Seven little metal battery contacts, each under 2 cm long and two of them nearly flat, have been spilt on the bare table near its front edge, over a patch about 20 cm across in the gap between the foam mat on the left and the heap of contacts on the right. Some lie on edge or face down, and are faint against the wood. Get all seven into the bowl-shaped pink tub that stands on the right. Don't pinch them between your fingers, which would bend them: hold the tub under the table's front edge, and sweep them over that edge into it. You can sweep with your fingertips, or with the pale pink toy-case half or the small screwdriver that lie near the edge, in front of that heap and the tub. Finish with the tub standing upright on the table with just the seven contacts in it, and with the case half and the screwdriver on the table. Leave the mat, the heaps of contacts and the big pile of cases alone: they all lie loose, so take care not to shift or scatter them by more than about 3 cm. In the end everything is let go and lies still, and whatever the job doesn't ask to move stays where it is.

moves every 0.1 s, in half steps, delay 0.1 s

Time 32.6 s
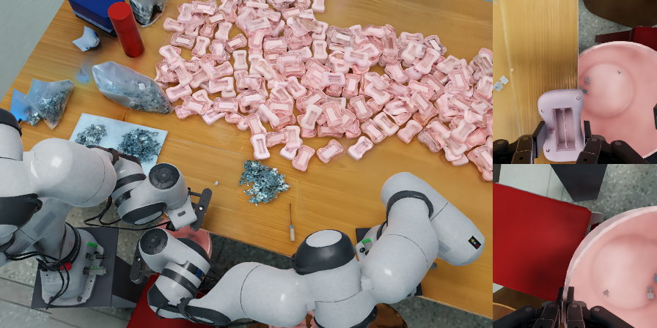C567 R452841298500600491510509599007e549711276 L457822340500600500471500404046e401660313

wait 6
R507504495 L502504498
R513510492500502500493 L500508498
R521512491500500500493 L500510498
R529510492502498500493 L498508502
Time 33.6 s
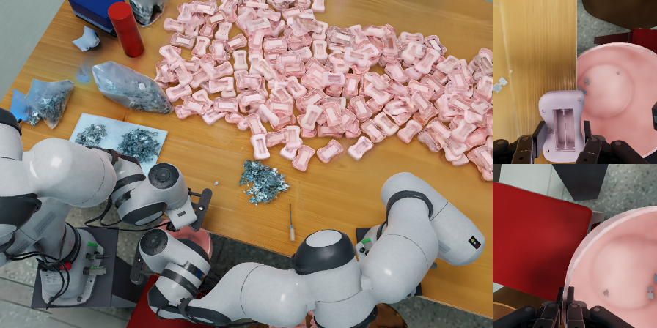C567 R453842297500600490510510599007e549711276 L458821339501600499471499404046e401660313

R538508495502492502493 L497508508503502504485
R546502496502486502493 L497508510503500504485
R556498494500478502493 L497496510503500504487
R562494494500476502493 L497482510503500504489
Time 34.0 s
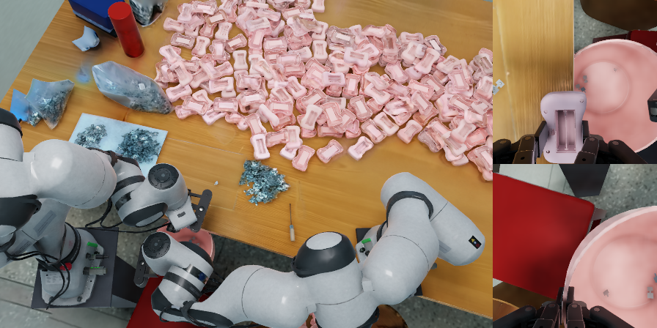C567 R456844296502600492505508600007e550711275 L458822339501600499471499404043e400660315

R567488491498474502493 L502466518503500504489
R569484488497474505493 L508454513498498502489e403492614
R573480486497474505493 L523456519494496499490e424494593
R573480486496474503493 L539460537492496497490
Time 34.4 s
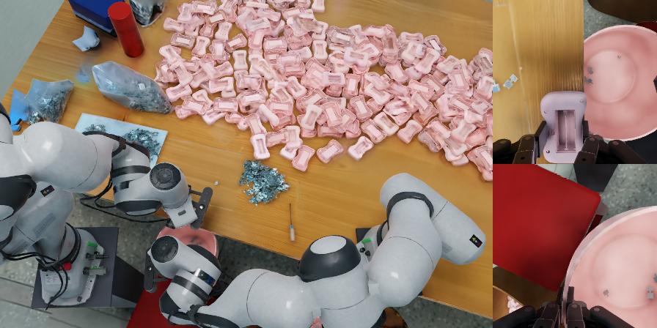C567 R462845295503600493492507599007e553709273 L458818342499600503470502405043e395659321

R571480486496476503493 L554472567494498499490
R567482487496478503493 L561486589
R559484490496482503493 L573494607505502505490e642532361
R552484493496486503493 L581502632513504508490e668546360
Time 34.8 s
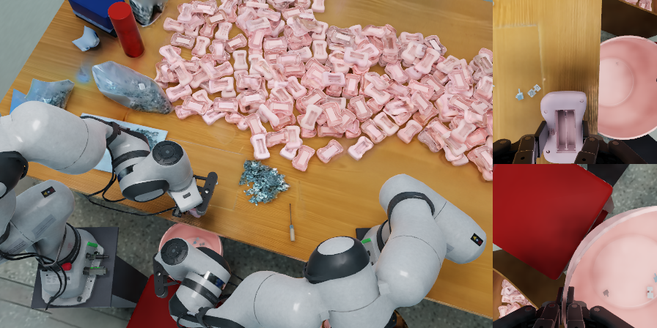C567 R469845294504600493481507598007e556705271 L466813349506600493473494404043e396660322

R540484495496490503493 L583512648516504514490e681562380
R532484496496494503493 L577524645515504518490
R525486494496496503493 L570528630510504517490
R524486495 L570526613506502513490
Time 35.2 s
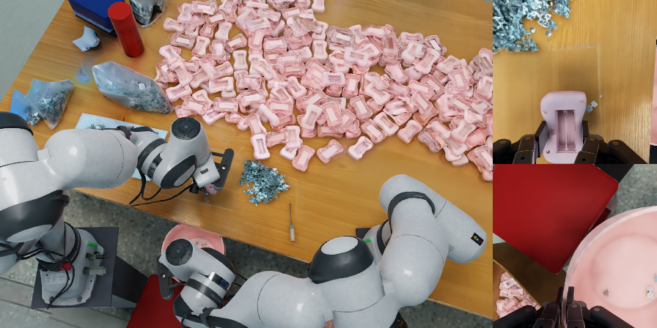C567 R471844294504600493479508597007e557704271 L477812369504600499472500404043e412665312

R524488495 L561526593501502510490
R524488495 L555528575501502508490
R522488495 L541540551499502506490
R518490498 L531552534
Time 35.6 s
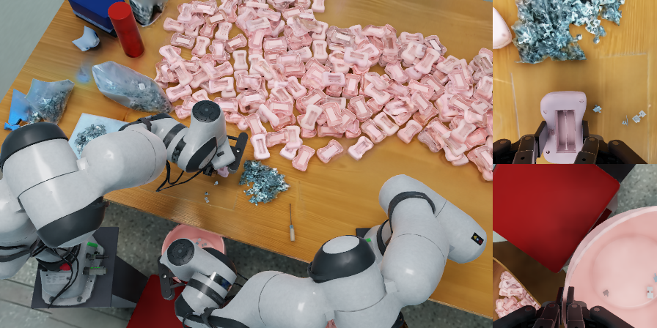C567 R472843294503600492477508597007e558702271 L484814382502600501471501404043e424672312

R512496498 L521552517
R506500501 L514548510
R500504502 L513536506499500504514
R496506503 L513524504
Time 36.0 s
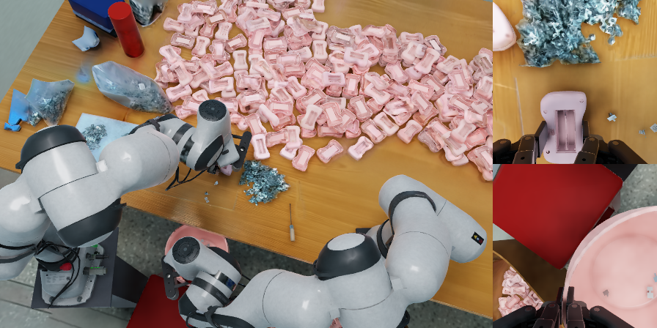C567 R475842293503600491477509597007e559700272 L486819383500600501471501404043e429676313

R494504501 L513516504
R494504501 L513514504498500500495
R494504501 L511514505498500500490
R494504501 L510514503498500502491
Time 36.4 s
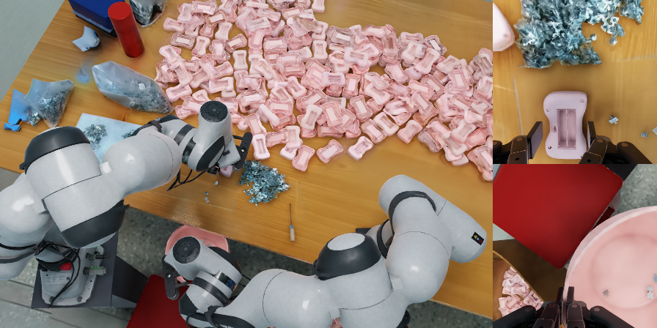C567 R475842293503600491477509597007e559700272 L486819383501600500471501404046e431677313

R494504501 L506514503
R494504501 L506512503
R494504501 L504508501
R494504501 L500504502
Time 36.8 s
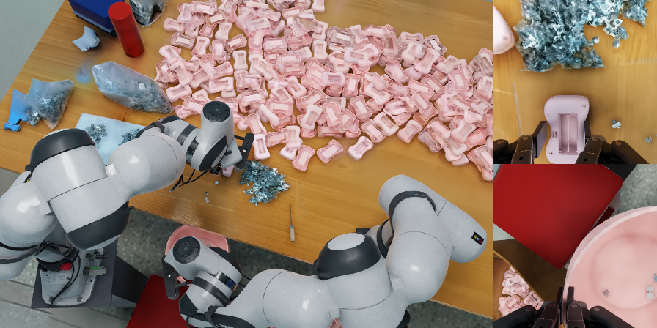C567 R475842293503600491477509597007e559700272 L487821384500600500471500404047e432678312

R494504501
R494504503
R496504503 L500496498
R496504503 L497492490
